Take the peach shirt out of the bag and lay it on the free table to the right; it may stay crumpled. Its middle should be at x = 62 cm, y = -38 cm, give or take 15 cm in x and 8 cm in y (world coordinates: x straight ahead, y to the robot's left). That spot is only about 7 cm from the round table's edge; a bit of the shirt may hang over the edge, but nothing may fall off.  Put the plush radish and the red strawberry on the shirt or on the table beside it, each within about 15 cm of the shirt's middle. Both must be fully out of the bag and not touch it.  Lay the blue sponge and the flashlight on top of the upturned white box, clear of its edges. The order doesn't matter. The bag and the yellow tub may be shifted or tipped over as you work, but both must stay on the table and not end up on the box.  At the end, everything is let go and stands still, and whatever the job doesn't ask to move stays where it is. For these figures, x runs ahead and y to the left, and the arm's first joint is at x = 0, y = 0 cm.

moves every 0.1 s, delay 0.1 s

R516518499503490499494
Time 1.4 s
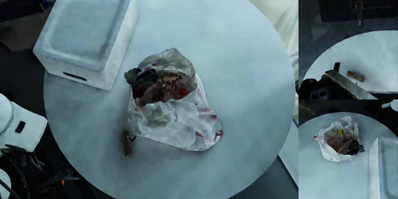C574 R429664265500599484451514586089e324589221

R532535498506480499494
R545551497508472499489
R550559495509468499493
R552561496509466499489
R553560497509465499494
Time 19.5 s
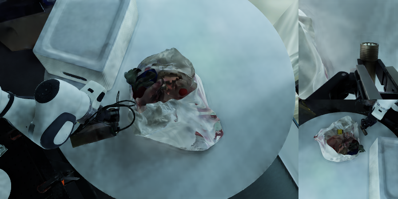C574 R466739297535593495408534481025e382589276

R495455504498500512490
R494433509498499516490
R493416514501498518490
R490411519503497518490
R486414524503496518490
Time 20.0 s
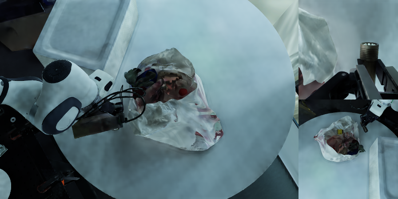C574 R468720299522597488404520482025e379583262

R481430538503494515490
R479445552502493512490
R477468557501493508490
R478485557501493505490
R480496554500494503490
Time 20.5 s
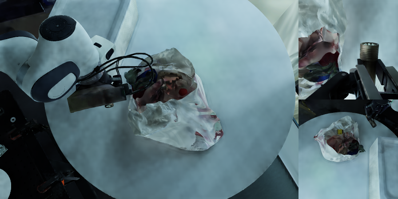C574 R463699316513599492403511478025e375580251

R486502536500496502490
R488503535499497502490
R488502538500498501490
R487501546
R489501538
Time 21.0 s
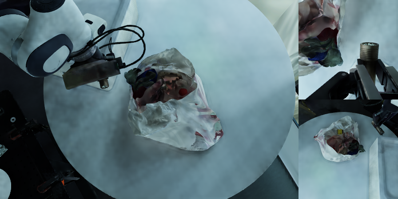C574 R460699330515599493404512473025e375581259

R488502540500498501490
R488502541
R487501546501498501490
R488501537
R488501538500498501490
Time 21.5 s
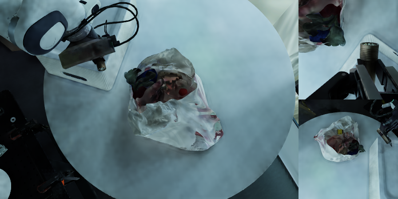C574 R457699345517598494406515471025e374584267

R488501541
R487501547500498501490
R488501537e502509520
R488502539500499501490e503510521
R488502540500499501490
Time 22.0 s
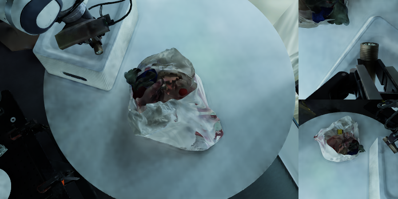C574 R453699359520598495407517468025e373587275

R490500544500498500490
R492500534
R491501536
R491501539500499501490
R489501546500498501490
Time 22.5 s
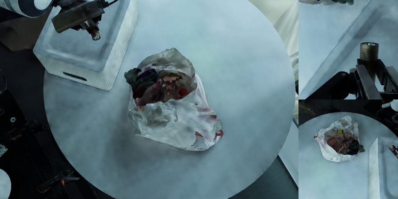C574 R451699372523597496408520466025e374591283

R489501537
R488505539500499502490
R487509541500499502490
R487510544
R488509537500499502490
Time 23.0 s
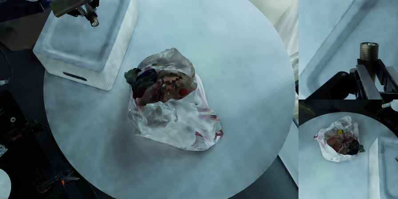C574 R448701387525597498409522464025e374597291

R489513532
R490515526
R491515522
R491514519500500503490
R492512517500500503490
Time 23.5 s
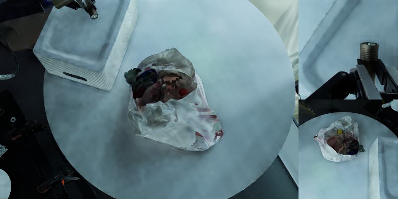C574 R446706394526597497410523463025e374602297

R492507513500501503490
R493506509500501503490
R493506506500500504490
R492508505500500504490
R492509504501500504490
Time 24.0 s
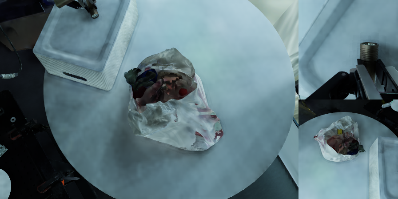C574 R446709396526596497410523464025e374604300

R493510504501500504490
R493510504501500504490
R493510504501500504490
R493509504501500504521
R493509504501500504521
R493509504500499503521
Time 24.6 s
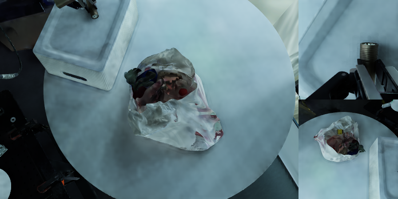C574 R445711397524597497409521465036e374605301

R496505503500498502514
R498500502500498501505
hold
hold
hold
hold
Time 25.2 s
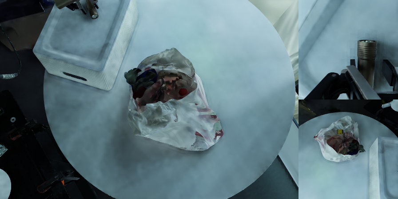C574 R445711397523597497409521464046e374606301

hold
hold
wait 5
R495478498
R491456497
R502449479500498501505
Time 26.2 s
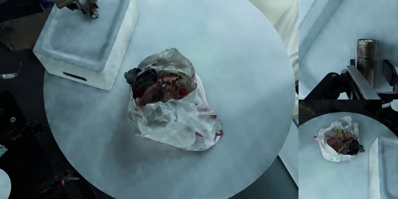C574 R444710398523597497409520464046e375604300

R514447460500496502505
R528460440500494502507
R537476426499494502500
R538488420499494502506
R537494422500494502500
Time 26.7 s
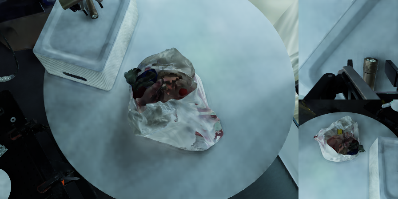C574 R454699383519598498411516458054e377597291

R534497425501493502507
R533497428502493502500
R531499430502492502507
R531502431502492502500
R528513436502493502500
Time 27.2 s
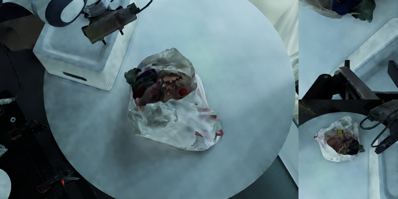C574 R471701357516599498414513451065e382592281

R525524441503494502500e512492477
R518541454503495501500e515500490
R512553465502496501500
R504540481502497500500
R500524493
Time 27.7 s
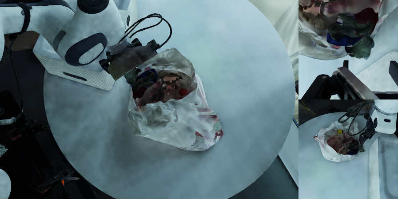C574 R479716340513599499416510446065e387592278

R499507500
R499496502
R500492500
R500493498
R498494497
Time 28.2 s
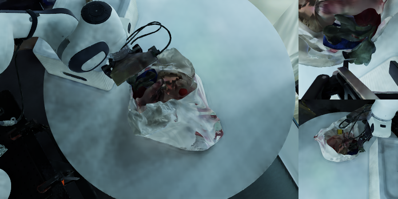C574 R479719341514599500417512445065e389594280

R498496496
R498498495
R498499496
R499500497
hold
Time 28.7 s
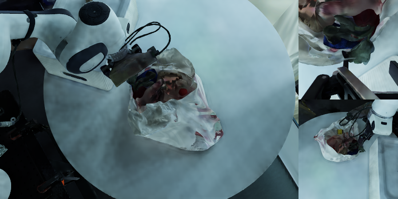C574 R479717339514599501417512445065e388593279

hold
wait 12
R505515501499502500500
R509530501499503500500
R510534502500503500500
R512541502500504500500
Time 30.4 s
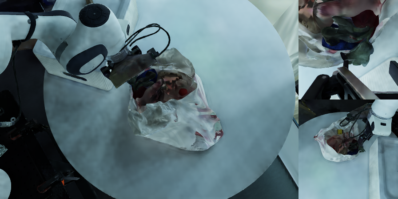C574 R479723339514599500417512446065e390595281

R514543503500504500500
R513538505500503500500
R512533507
R510529508
R509526508
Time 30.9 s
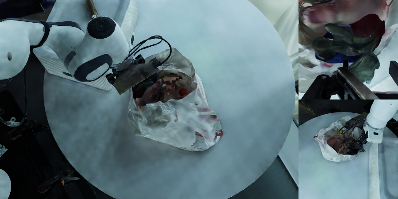C574 R482734338515599499415512448065e393600286

R507519508
R506512507
R505508507502501501460
R504505507502501502460
R504504506502501502460
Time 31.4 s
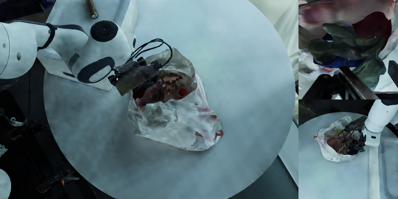C574 R483738338515599499415512449053e395603288

R503505506502500502460
R503505504501500501460
R502505503500500501460
R501504502500500501460
R499503501500500501460
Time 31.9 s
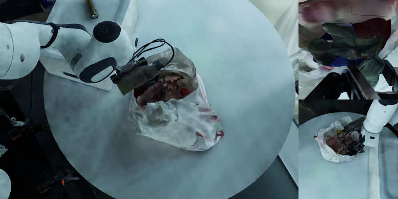C574 R484738340514599501415513449044e396603288

R499502499
R498502498
R498501498
R498501498
R497488496
R495475495
R493458492
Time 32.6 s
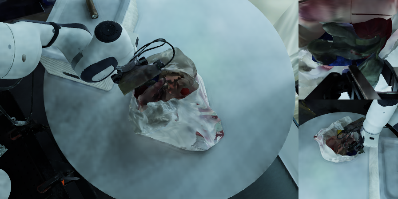C574 R484738340513599501415512449042e395602287

R491443490
R488427488
R483417485
R479414482
R475415480
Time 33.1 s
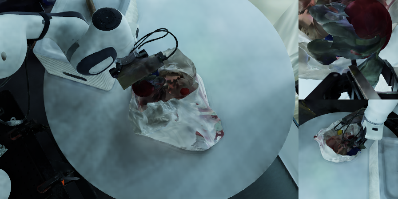C574 R483718339512599501416511448042e391595280

R478439482
R481463484500503498490
R485483487499503498490
R489494488498503498490
R491496490498502498490
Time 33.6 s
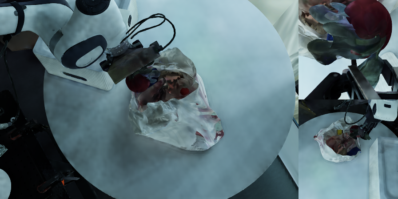C574 R479704337512599501416511447042e385588271

R493495491499502498490
R494493494
R496492496
R498494498
R499497499
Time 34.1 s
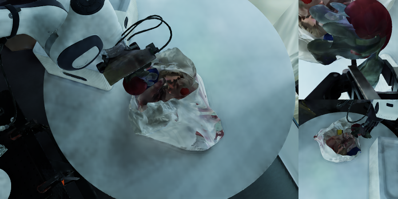C574 R478702335513599500415511449042e383587270

hold
R502502501
R503502502
R503502502
R503502502
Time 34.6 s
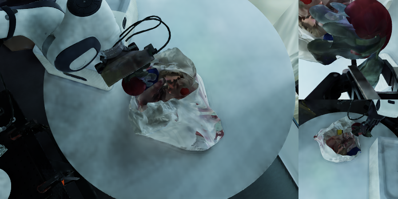C574 R477702334514599501415512449042e383586269

R502502502
R502502502
R502502502
R502502501
R502502501
R502501501
R502500502
R502499502
R502499502
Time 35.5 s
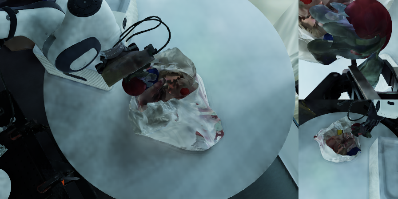C574 R477703334514599500415512449042e383586269

R502499501
hold
hold
hold
hold
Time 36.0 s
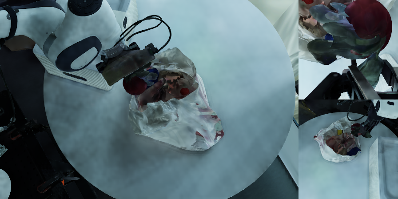C574 R478703335514599500415512449042e383586269

hold
R505495478500513501490
R510489457500525501490
R514485439500535501490
R514480429500539501490
R510479426500540501490
R506480427501541501490
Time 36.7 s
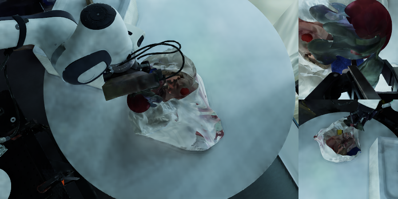C574 R487699316514599494402513486042e384585265

R505486429501541501490
R505492431501541501490
R508500434501541501490
R511507435501541501490
R514514438500541501490
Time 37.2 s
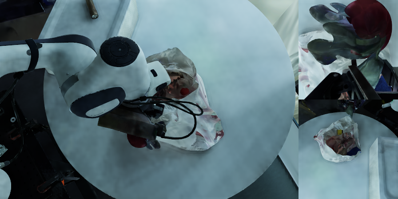C574 R494695290509599489408513537042e386584260

R518522441500542501490
R521529448501542502490
R524533453500542501490
R526541461499541501490
R525548467499540501490e543531525
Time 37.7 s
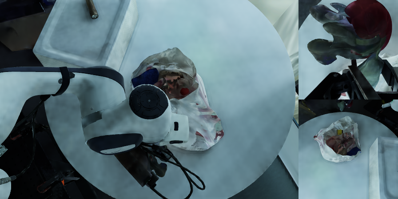C574 R502704268502599487439512579042e393589263

R522561479499539501490e546536527
R519571490499538501490
R514573499499535500490
R512570505499532500490
R509556506500522499490
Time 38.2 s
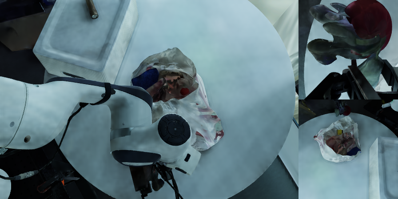C574 R506728262494599486481512597042e407600272

R509541506500513499490
R507530503501507499490
R506524503502504499490
R504516502502503499490
R503509501502503499490
